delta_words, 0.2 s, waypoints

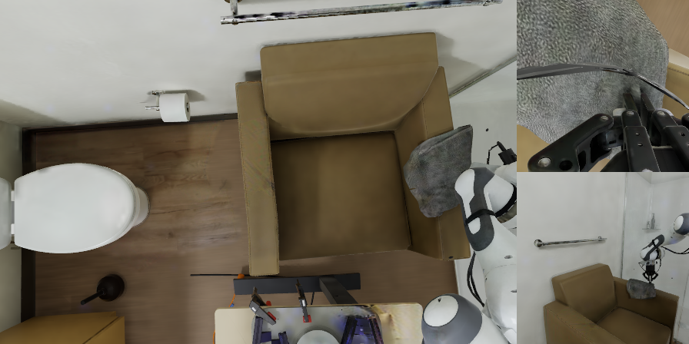R 684 1106 54, 3 100 -9, 41 -9 -91, 9. Camera 1105, 1 99 11, 100 -1 0

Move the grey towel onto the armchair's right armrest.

R left 2 down 4 away 4 tipaway 1 cw 1 close 9
